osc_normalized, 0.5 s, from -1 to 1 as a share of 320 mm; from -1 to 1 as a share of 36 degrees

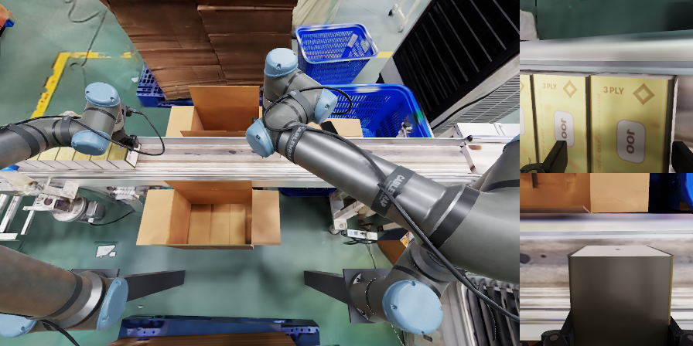R 522 -142 164, 0 0 -100, 1 -100 0, 68. L 523 465 84, 0 40 -91, 0 -91 -40, 87. Camera 102 -91 816, 39 -1 -92, 0 -100 1

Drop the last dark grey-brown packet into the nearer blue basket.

[0.013, -0.010, 0.071, 0.000, 0.000, 0.000, -0.03, 0.000, -0.004, 0.074, 0.000, 0.000, 0.000, -1.00]
